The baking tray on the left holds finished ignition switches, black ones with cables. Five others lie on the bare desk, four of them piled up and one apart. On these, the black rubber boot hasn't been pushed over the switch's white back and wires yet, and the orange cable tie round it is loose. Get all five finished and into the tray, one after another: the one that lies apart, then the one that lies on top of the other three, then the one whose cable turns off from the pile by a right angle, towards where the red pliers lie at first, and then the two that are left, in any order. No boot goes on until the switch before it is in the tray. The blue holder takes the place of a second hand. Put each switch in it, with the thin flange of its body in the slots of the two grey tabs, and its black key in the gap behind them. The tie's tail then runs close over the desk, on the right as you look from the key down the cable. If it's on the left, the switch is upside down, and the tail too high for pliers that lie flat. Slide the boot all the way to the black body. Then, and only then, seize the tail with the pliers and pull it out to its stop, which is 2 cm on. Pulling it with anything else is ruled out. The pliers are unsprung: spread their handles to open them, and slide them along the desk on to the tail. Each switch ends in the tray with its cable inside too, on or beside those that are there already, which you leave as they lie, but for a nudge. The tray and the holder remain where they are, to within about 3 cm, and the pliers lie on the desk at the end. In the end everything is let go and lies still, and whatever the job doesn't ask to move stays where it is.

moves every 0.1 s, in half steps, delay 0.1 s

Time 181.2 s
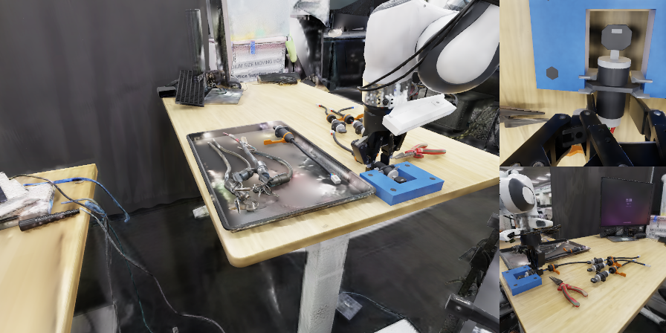C528 R578580400515598509409517464040e627428344

R488438524494500507500
R488446552487498511500
R494466558485496512500
R489484571482496513492
R478500577479496512492
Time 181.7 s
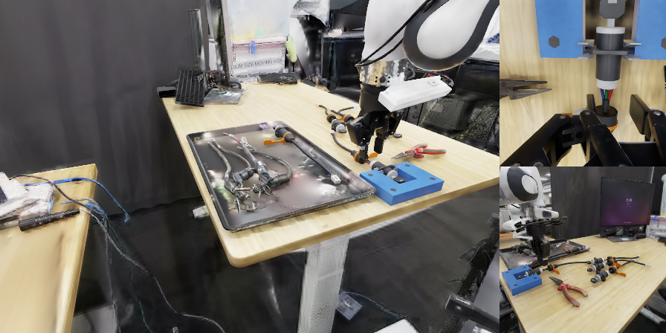C528 R574571406509599507407511465039e628426341

R475508557480496510494
R467512560482496509500
R466512562484496508500
R468520562486498508500
R473530558487498505500
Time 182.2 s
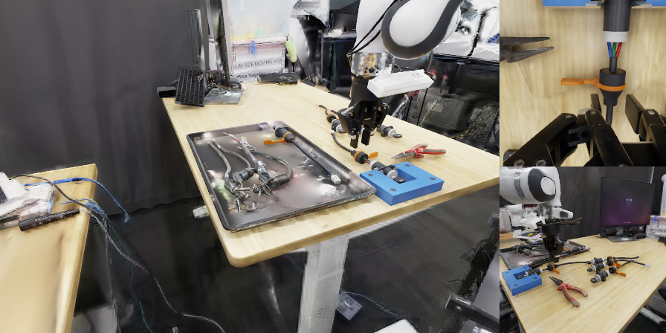C528 R571571418503600502407504464032e631431350

R483544539489498504500
R490556523490496502500
R496550506491494499490
R499540496495494498490
R502524489497496499493e488508507
